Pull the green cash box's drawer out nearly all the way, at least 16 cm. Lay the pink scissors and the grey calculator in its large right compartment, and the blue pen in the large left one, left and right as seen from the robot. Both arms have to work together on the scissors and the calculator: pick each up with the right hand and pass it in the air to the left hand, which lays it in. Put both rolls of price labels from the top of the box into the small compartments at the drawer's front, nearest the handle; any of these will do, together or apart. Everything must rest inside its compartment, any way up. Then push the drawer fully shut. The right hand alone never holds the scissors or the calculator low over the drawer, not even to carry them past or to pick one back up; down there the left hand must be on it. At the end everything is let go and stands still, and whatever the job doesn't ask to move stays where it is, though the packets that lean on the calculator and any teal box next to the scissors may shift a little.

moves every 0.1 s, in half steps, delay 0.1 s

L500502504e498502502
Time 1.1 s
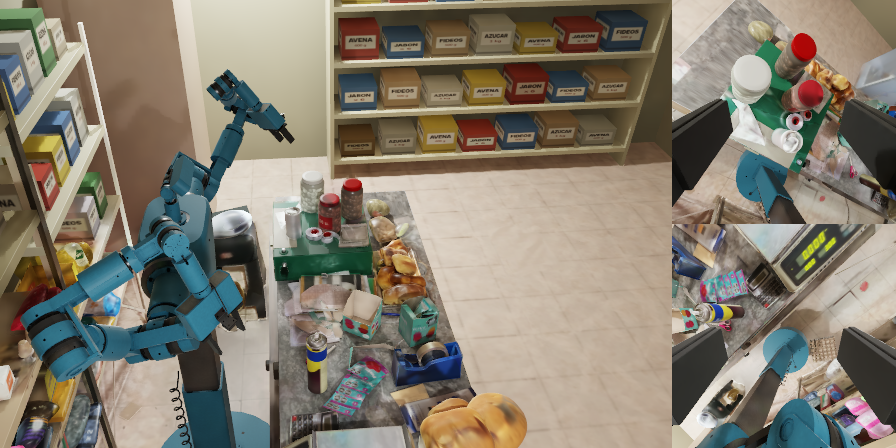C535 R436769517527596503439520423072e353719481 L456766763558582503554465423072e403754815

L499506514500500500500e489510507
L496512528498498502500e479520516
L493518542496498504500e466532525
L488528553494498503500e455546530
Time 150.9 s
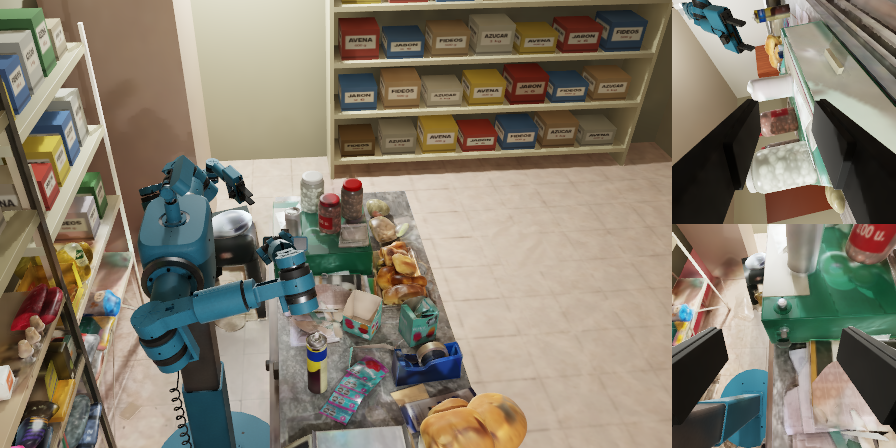C535 R456825678491567574600506506072e472743553 L417840776562510422509598519034e312841788

hold
hold
hold
hold
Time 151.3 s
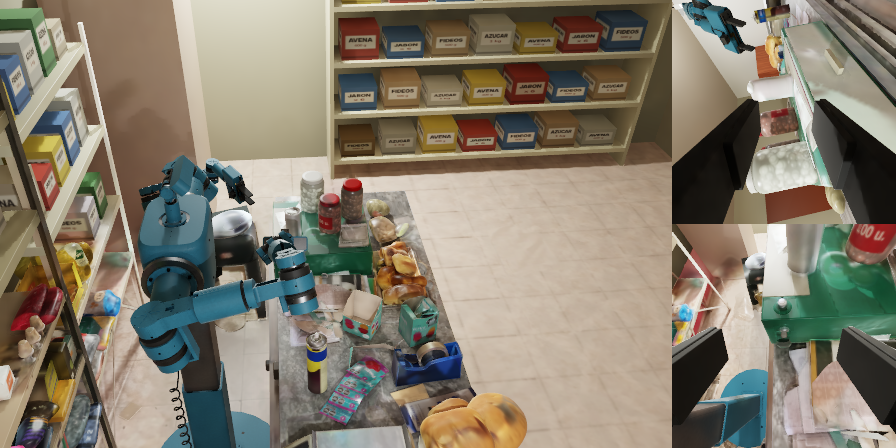C535 R456825678491567574600506506072e472743553 L417840776562510422509598519034e312841788

hold
hold
hold
hold
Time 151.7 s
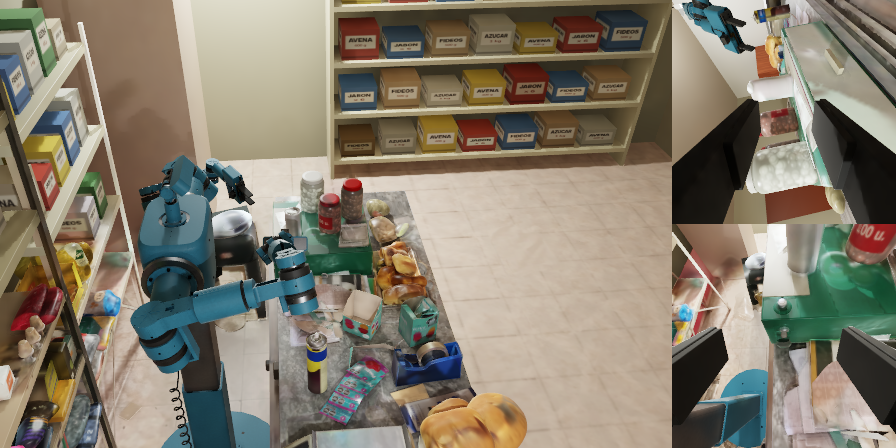C535 R456825678491567574600506506072e472743553 L417840776562510422509598519034e312841788

hold
hold
hold
hold
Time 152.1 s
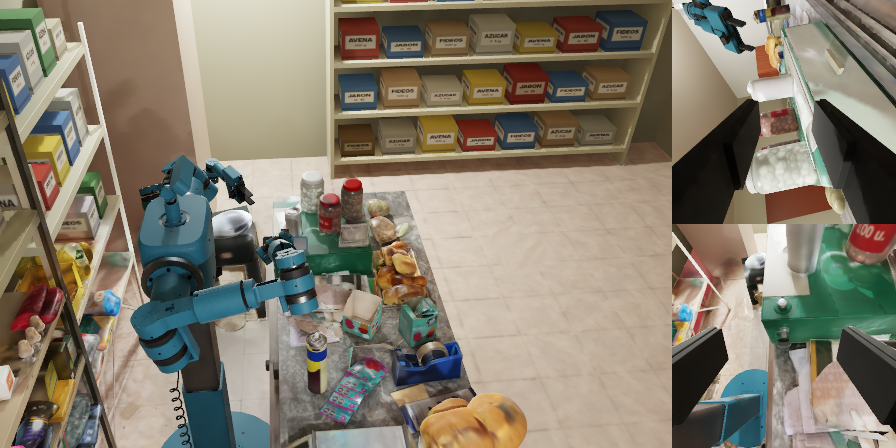C535 R456825678491567574600506506072e472743553 L417840776562510422509598519034e312841788

done
